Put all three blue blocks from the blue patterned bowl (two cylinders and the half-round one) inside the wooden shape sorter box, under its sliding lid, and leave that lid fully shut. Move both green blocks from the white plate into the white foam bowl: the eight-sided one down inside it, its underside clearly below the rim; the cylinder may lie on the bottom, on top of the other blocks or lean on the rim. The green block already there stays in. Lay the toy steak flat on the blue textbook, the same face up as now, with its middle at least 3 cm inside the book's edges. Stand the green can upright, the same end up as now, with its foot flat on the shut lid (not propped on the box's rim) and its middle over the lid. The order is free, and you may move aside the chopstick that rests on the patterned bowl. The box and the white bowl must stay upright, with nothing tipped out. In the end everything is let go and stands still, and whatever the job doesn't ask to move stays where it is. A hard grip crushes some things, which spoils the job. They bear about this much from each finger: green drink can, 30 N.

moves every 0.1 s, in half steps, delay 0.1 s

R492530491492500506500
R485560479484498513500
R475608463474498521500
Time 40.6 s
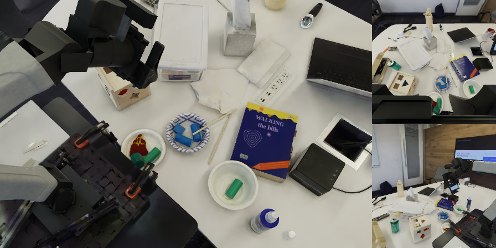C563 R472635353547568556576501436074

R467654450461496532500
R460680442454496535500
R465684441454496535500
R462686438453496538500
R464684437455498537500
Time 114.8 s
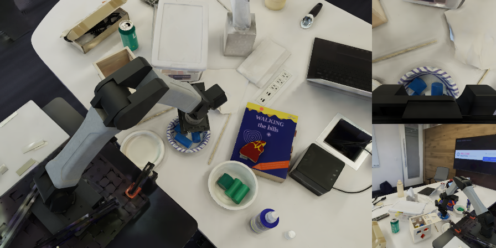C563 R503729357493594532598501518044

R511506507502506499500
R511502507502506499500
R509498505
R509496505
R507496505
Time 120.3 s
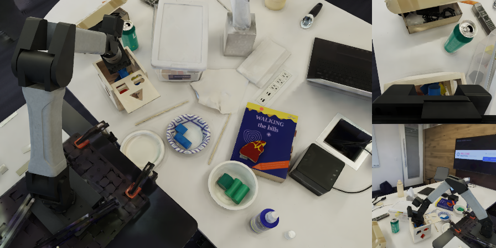C563 R438710410487586549588487546026

R501496504
R501496504
R500496503
hold
hold
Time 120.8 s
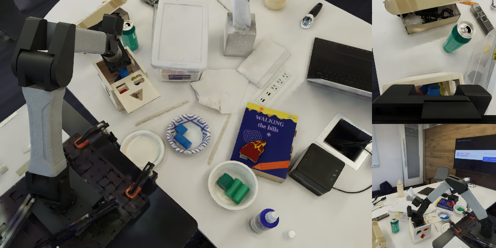C563 R438710411488586550588486546026

hold
R500524503
R501548504
R501548504
R499538498
R499518498
R500504503
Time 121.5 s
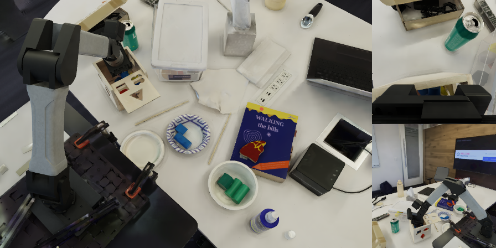C563 R438715411488586549588487546026

R500504503502500499515
R499504498500500500515
R499506496498500501512
R498506494
R498506494
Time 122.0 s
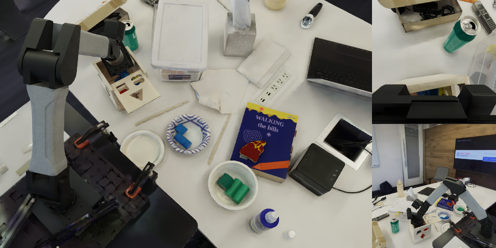C563 R438715412488585551588485546039

R498506494
R498506494
R497486484496500501500
R495466475491500502500
R487432456485496504500
R481400438481494505500
R495360424484484508500
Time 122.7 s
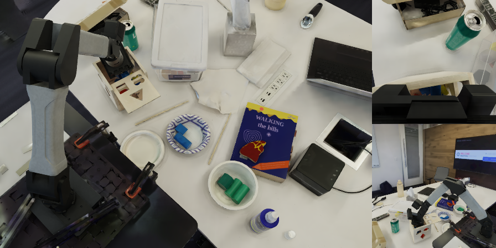C563 R438714409487588546588489546039

R509338416488476510500
R541366395490468513500
R562404377487464516500
R575450364481462518500
R574480357477460519500
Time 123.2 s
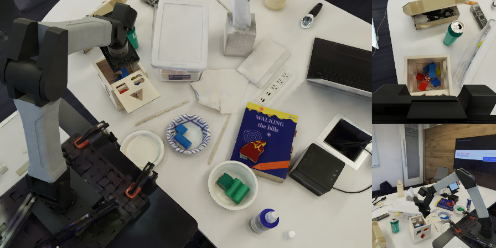C563 R449692396481589541585494553039

R569494364475458520500
R568498378478458518500
R571518388477458519500
R570538386475460520500
R571552388474462521500
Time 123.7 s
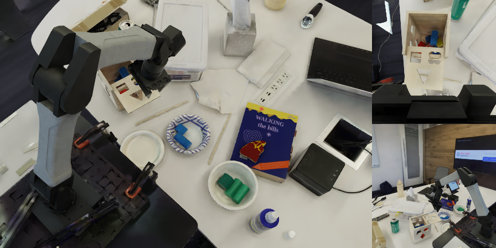C563 R471694373470592524576508564039

R574554391475464517500
R578562403479468512500
R580572412481472508500
R563578438487478506500
R547580459490484503500
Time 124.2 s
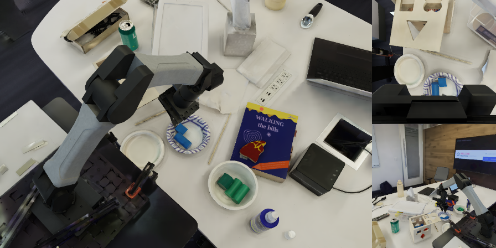C563 R491710356461592510568521570039

R515568477492488506500
R500556490494492505500
R494530499498492504500
R498510507500492500500
R504498512503492497500
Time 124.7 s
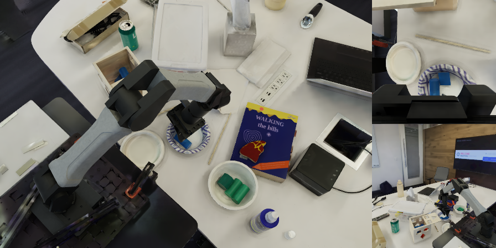C563 R494724350456590504566529570039

R506494511505492496500
R505494509503494497500
R502496509503494497500
R503496507503494497500
R502496506
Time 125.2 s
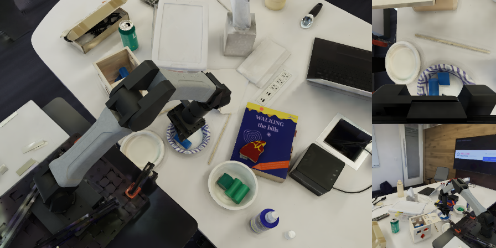C563 R494724350457590504565528570039

R502496506
R502496506
R501496504
R503496503
R503494500
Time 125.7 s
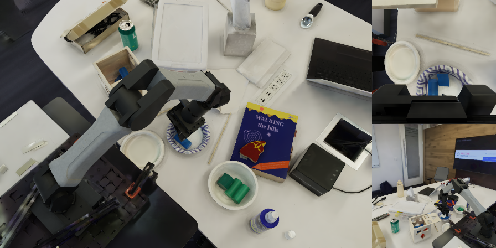C563 R494724351457590504564527572039

R503494500
R503494500
R503496500
R503496500
R503496500
R503496500
R503496500
R501496502
R501496502
R500496500
R503496500
R500496500
R499504498
R496514495500498500500
R495514494
R492520491
R487524487
R485528484
R480530482495496504500
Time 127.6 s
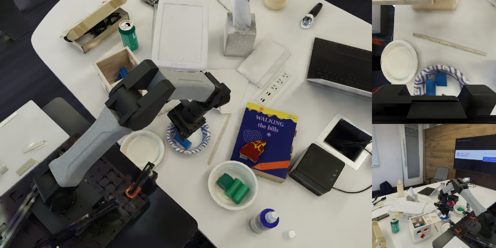C563 R495725352459591505564525573039

R480532482495496504500
R480534482495496504500
R483530483495496504500
R483526485495496504500
R483524485497498505500
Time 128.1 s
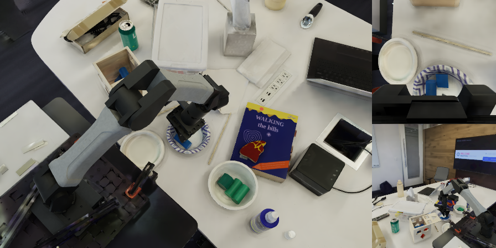C563 R495727351459591505563524573039

R482524484495498507500
R482522484495498507500
R480522485495498507500
R480522485495498507500
R484518487497500505500
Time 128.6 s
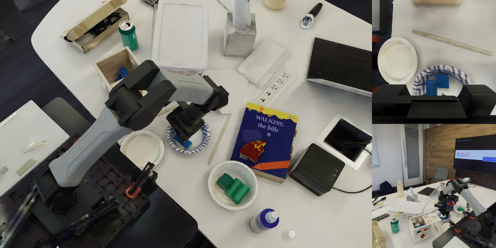C563 R494728350459591504563525574039

R490516490
R492514494
R495510497
R496508498
R499504498
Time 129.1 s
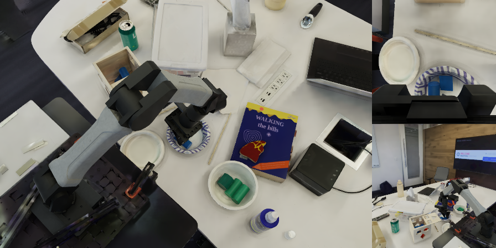C563 R493729349458591503562527574039

hold
hold
hold
hold
R501498502500500500477
R501498502500500500477
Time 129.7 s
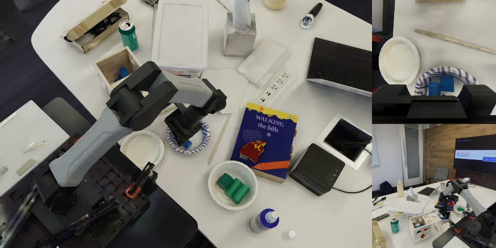C563 R492730349457590503562527574034

R501498502500500500489
R501498502500500500491
R501498502500500500491
R501498502500500500491
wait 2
R496474498498500501490
R492450494497500503490
R484410490495502507490
R479370486495502509490
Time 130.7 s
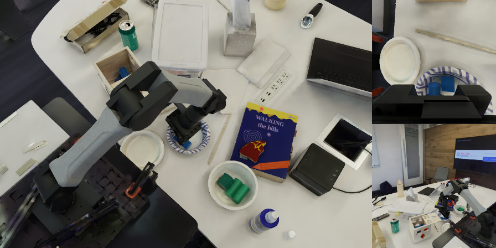C563 R492730349456590502562529573026

R471330503499508506490
R468308521507512499490
R441322551513518497490
R404348575516522500490
R367384587515522509490
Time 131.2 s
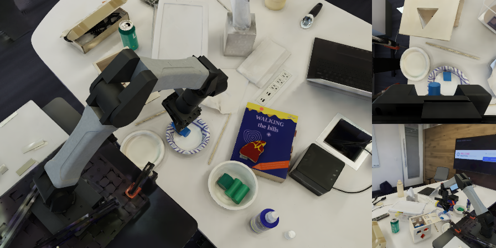C563 R489704352459591505565524572025

R354406593516524513490
R359418596517526512490
R372420602522528508490
R379422608525528505490
R378426613527528504490
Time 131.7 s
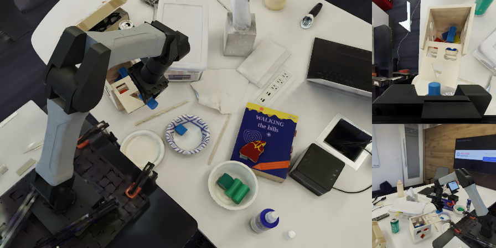C563 R464690369457589512568523570025

R376434614525526505490
R375440612525524505490
R380454621527518504490
R384462630529512504490
R428512618528506503490
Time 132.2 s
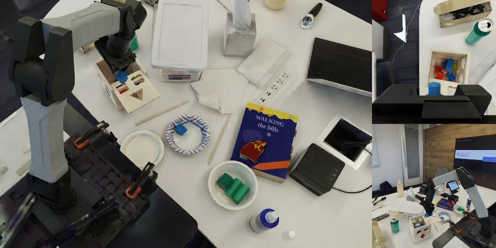C563 R439685389459588523572516568025

R473560610527502501490
R502600576514504504490
R514612545504506505490
R507584525501506507490
R505556519502506506490
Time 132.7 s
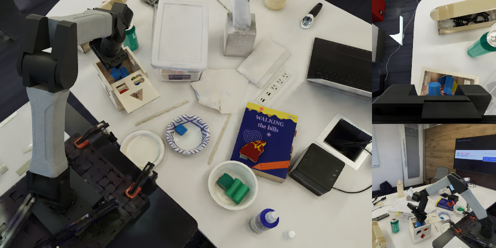C563 R432701402458587525571513570025

R504522517507506505490
R504504517507506505490
R503492516508506504490
R503492513507506505490
R502492512507506505490
